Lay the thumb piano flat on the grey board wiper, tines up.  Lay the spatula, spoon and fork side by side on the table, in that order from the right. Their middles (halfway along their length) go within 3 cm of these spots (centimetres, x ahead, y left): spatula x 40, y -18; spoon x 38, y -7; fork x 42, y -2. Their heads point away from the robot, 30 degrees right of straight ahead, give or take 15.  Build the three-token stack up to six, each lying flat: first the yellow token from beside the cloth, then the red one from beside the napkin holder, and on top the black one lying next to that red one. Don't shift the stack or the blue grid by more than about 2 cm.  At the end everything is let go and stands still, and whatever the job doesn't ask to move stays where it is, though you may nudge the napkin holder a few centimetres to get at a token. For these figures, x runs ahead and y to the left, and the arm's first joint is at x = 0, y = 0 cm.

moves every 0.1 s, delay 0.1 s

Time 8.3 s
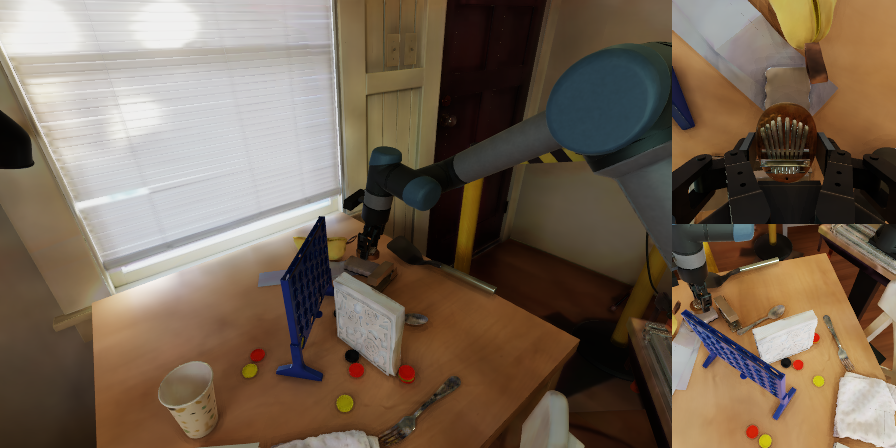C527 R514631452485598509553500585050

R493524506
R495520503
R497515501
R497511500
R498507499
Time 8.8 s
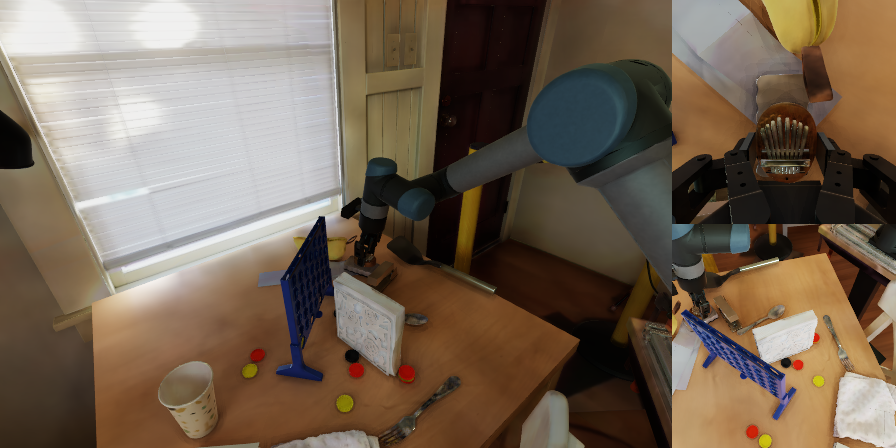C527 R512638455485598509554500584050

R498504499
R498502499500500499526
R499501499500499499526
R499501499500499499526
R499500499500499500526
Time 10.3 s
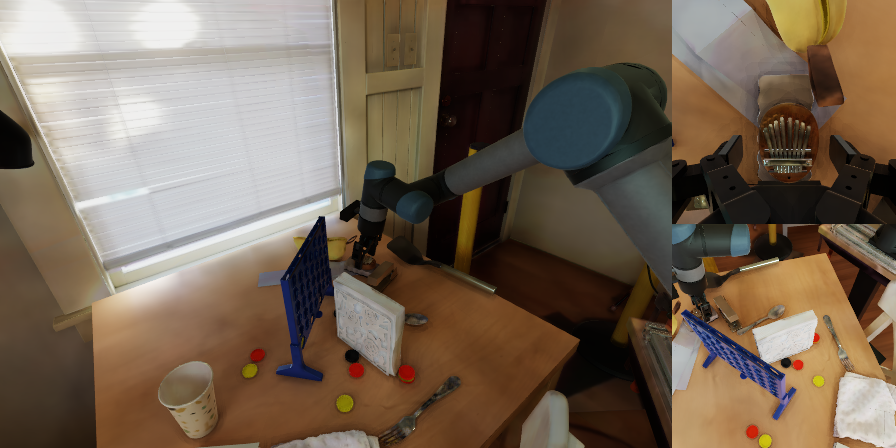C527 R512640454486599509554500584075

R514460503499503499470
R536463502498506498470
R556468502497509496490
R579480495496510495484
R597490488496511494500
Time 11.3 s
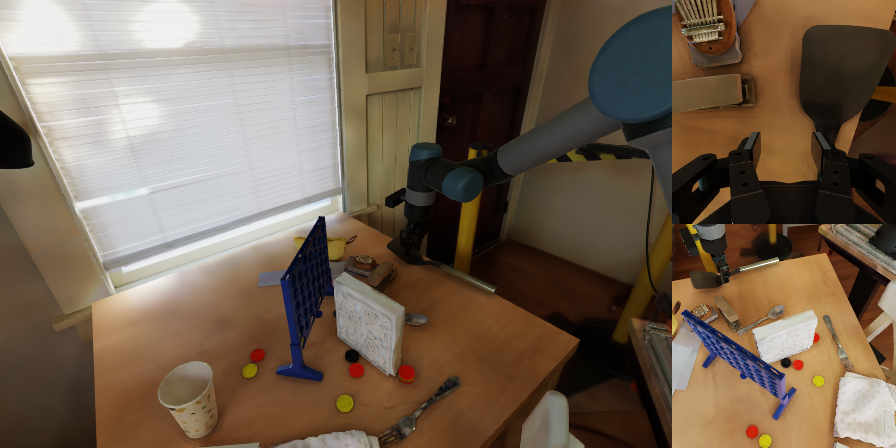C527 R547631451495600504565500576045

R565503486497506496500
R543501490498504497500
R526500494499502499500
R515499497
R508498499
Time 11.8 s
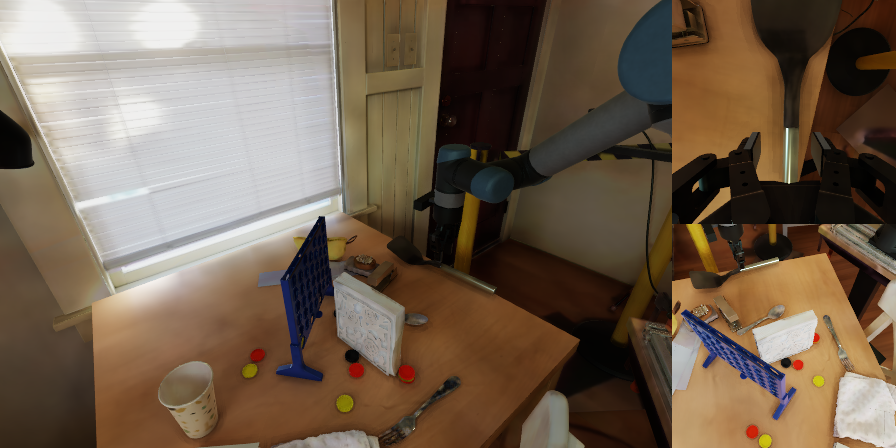C527 R568632446500600500570500571045

R504498499
R503498500
R502498500
R501498500
hold
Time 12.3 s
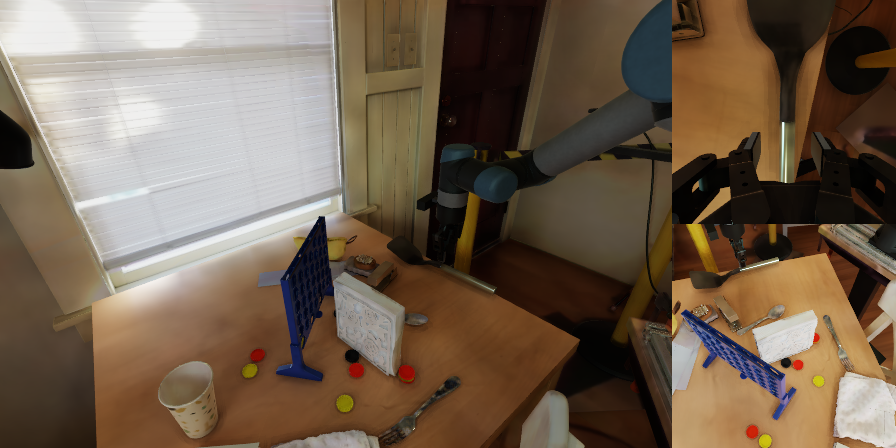C527 R569632446500600500570500571045

hold
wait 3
R503509498500501499500
R506517496
R506527496
R506535496
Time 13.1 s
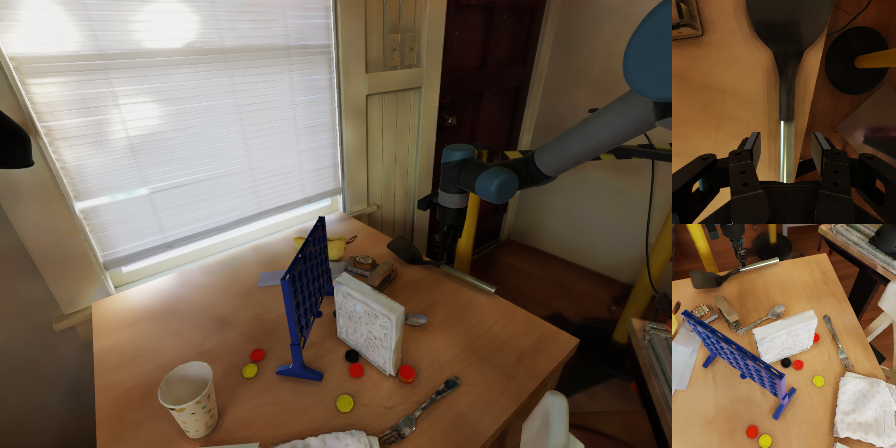C527 R570632446500600501570500571045

R504535497
R503532498
R502526499
R502521499
R502515499
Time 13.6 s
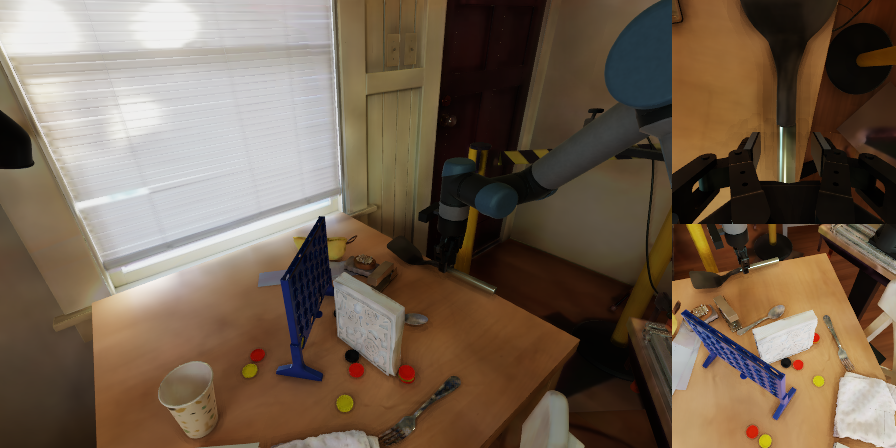C527 R571641445500600501571500571045

R501511499
R501507499
R501505499
R501505499
R501504499
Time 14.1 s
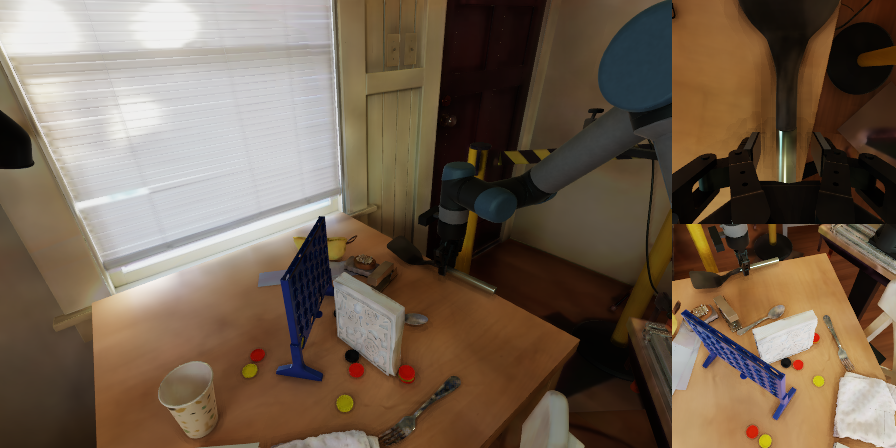C527 R571644445500600501571500571045

R501504499
R501503499
hold
hold
hold
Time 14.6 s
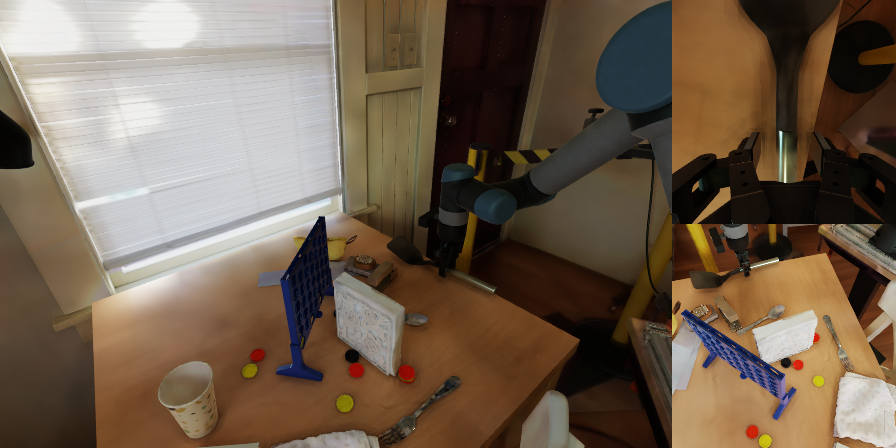C527 R571645445500600500571500571045

hold
hold
R500499501500501500460
R500499501500501500460
R500499501500501500460
hold
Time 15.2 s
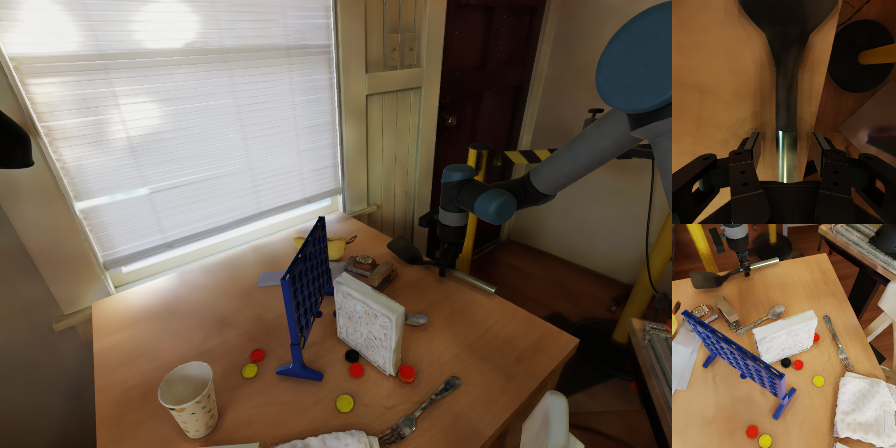C527 R571645445500600500571500570038

R500499501500501500470
R499499501500500500483
R500490501500500500482
R500482500500500500482
R503474492500501500490
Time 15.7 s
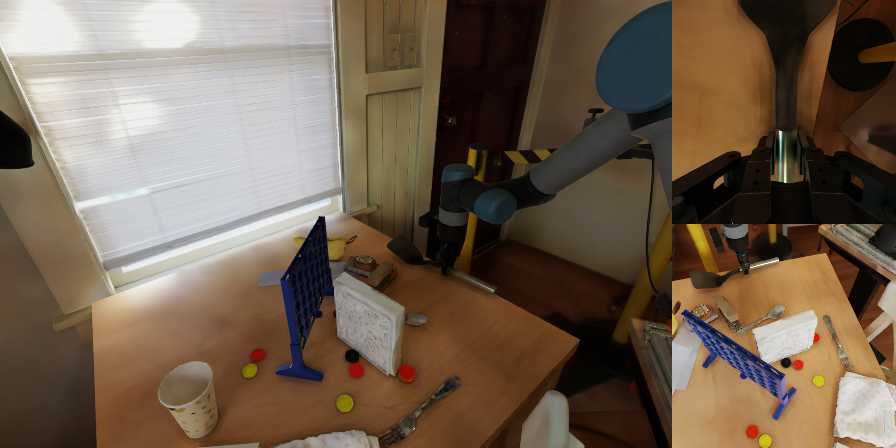C527 R571644445501600500572500570018

R506468484500502501490
R514472463500506501490
R521478445500509501490
R529485423500511500490
R534490408501513500490
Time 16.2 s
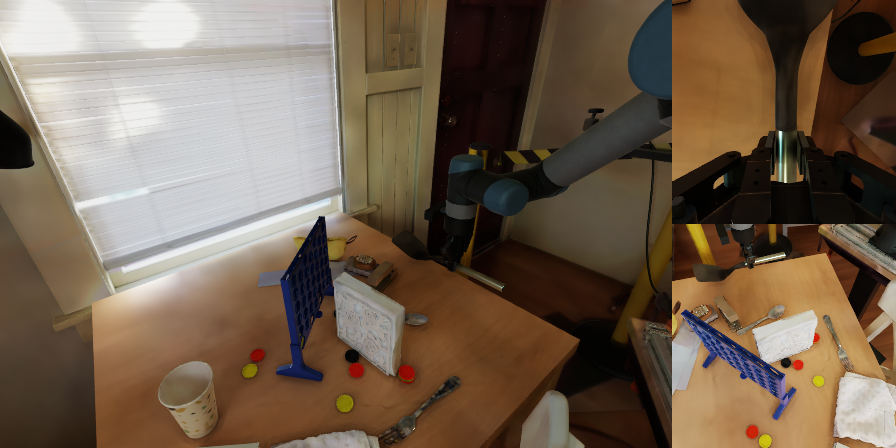C527 R574637438500600499574500567018

R535495402501512500490
R534498401501510500490
R528506416500508500490
R522513431500506500490
R515519453500504500490
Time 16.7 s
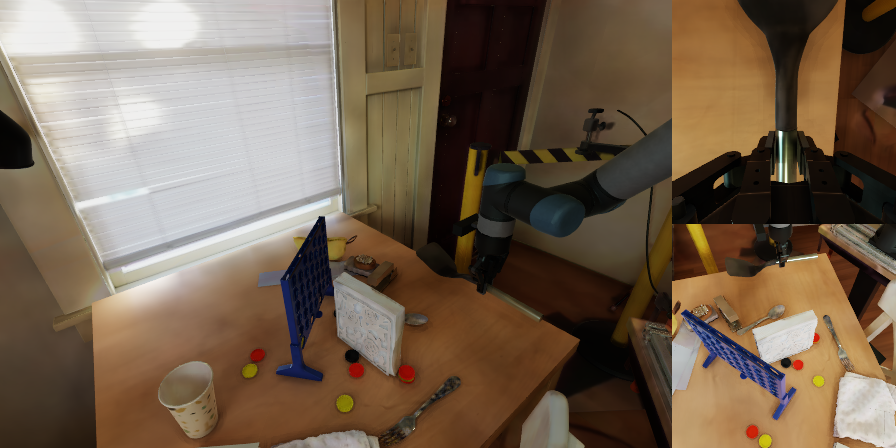C527 R584636413500600500581500558018

R509522470
R505521483
R502519491
R501515495
R500512497
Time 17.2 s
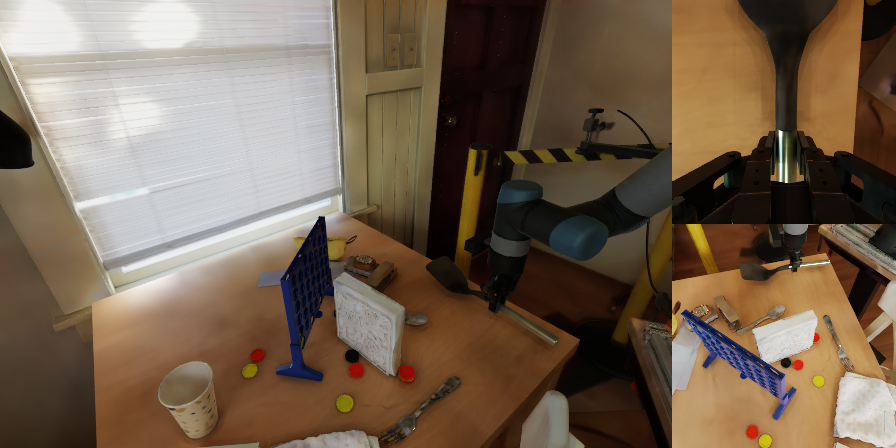C527 R588642402500600500584500555018

R500509497
R500506498
R500504498500500500522
R499502498500499500522
R499502498500499500522
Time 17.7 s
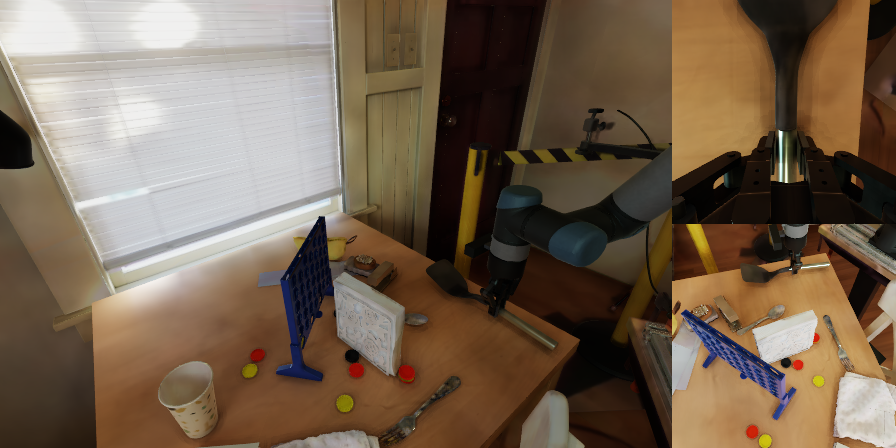C527 R588644401500600500584500555018

R500501498500499500522
R500501498500499500515
R500501498
hold
hold
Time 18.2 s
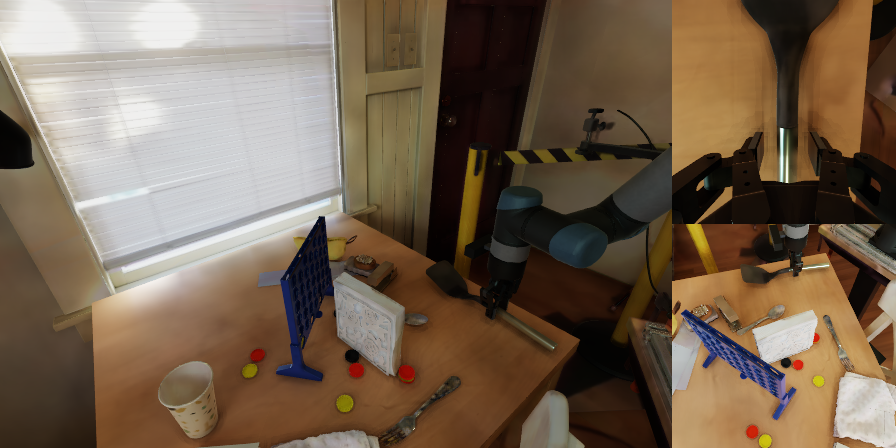C527 R588644401500600500583500556040

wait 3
R500490501
R500481501
R491470503500499500500
R482462505500497500500
R458465508501493500500
R436470511501489500500
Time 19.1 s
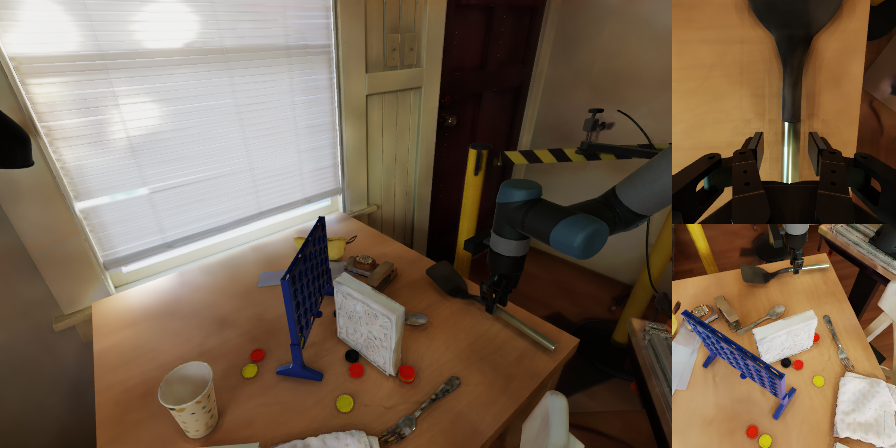C527 R586639401500600499582500557040

R414478513501486500500
R398485513501483501500
R388491513500482501500
R382495513500480501500
R386497512500481500500
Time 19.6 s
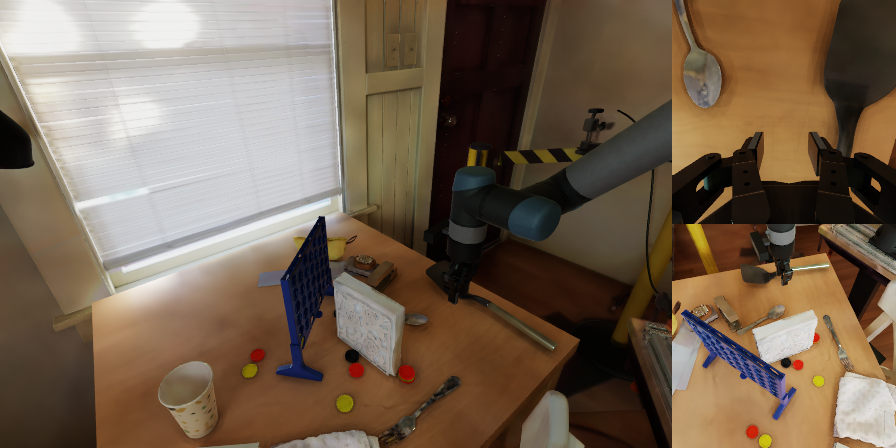C527 R561633404500600500573500568040

R392498511500482500500
R413499509500486500500
R431499507500489500500
R455499504500493500500
R473499503500495500500
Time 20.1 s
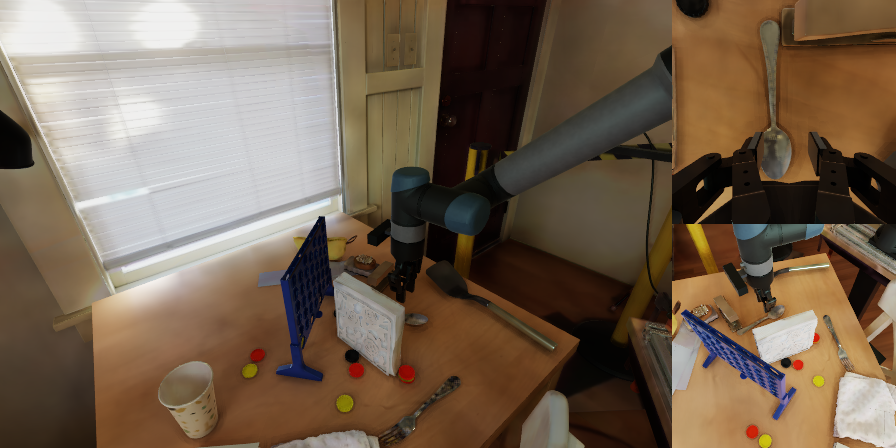C527 R532633407500600500560500580040

R485499502
R492499502
R496499501
R498499501
R499499501
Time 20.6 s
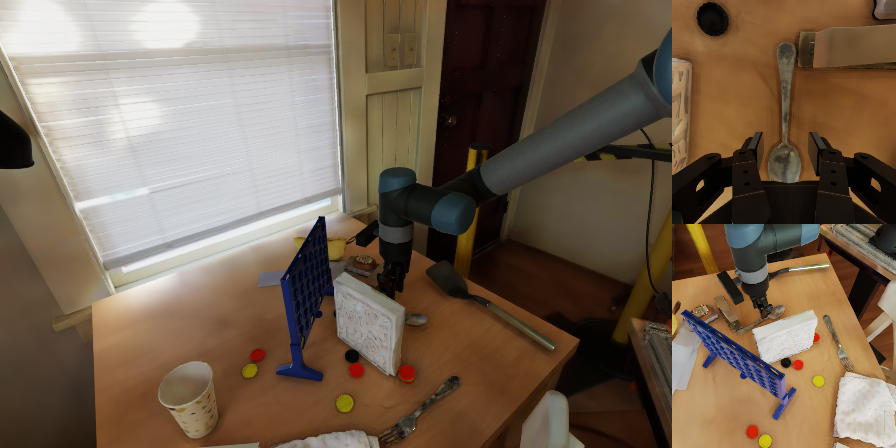C527 R527633407500600500558500582040

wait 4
R499509501500501500500
R499518501500502500500
R499527501
R499533501
R500532500
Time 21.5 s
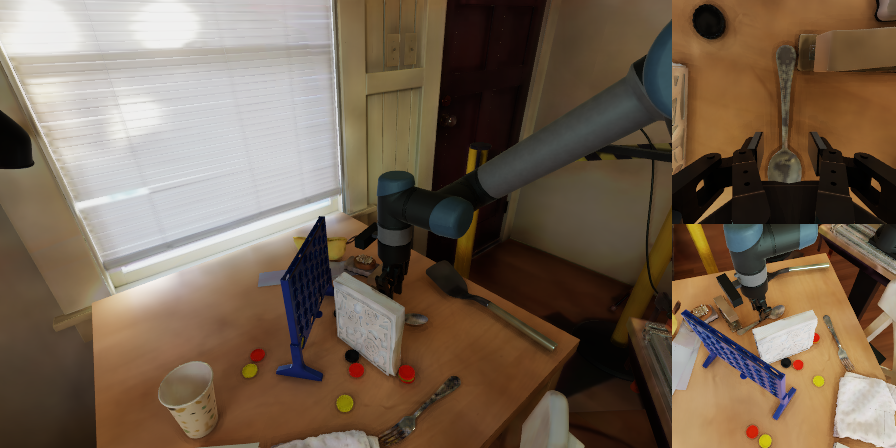C527 R526635408500600500558500581040

R500529499
R501523499
R501518499
R501513498
R501508498
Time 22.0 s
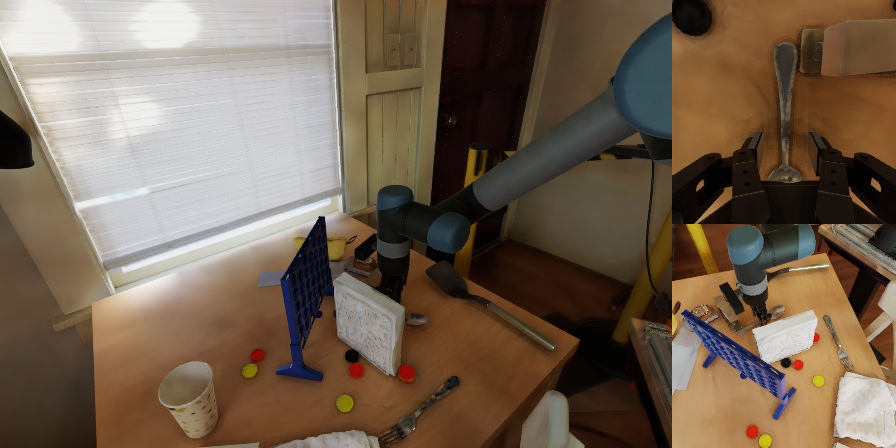C527 R526643408500600500559500581040

R502505498
R502503498
R502503498
R501502498
R501502499
hold
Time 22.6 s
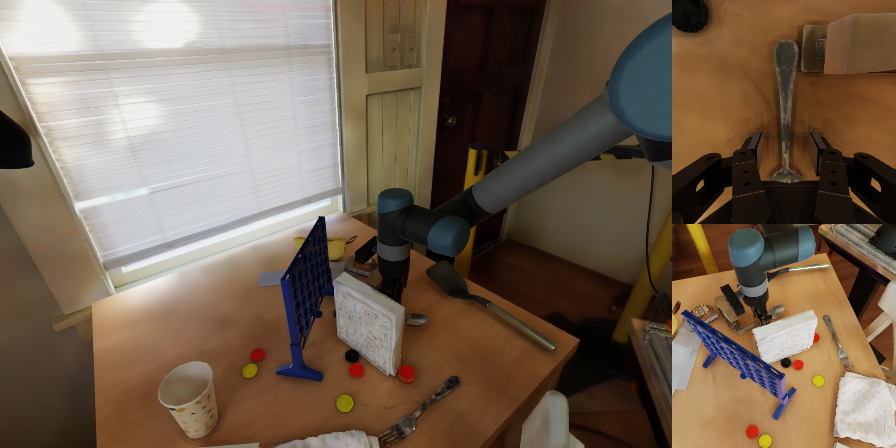C527 R526645408500600500559500581040

hold
hold
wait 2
R500500500500500500460
R500500500500501500460
R500500500500501500460
